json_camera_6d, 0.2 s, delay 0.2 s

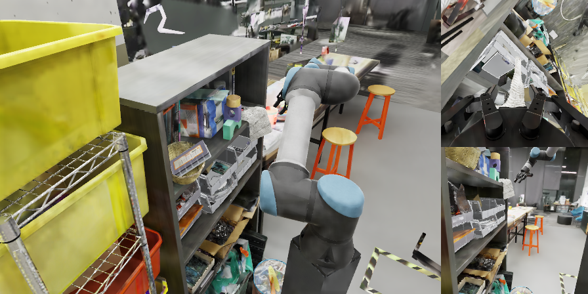R 307 -203 1560, -58 71 41, 27 64 -72, 60. Camera 721, 0 -84 -54
{"arm": {"position": [0.307, -0.203, 1.560], "rotation": [0.767, 0.309, 0.561, 0.271, 0.638, -0.721], "gripper": 0.060}}

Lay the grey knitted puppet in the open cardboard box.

{"arm": {"position": [0.291, -0.181, 1.569], "rotation": [0.767, 0.309, 0.563, 0.272, 0.639, -0.720], "gripper": 0.060}}
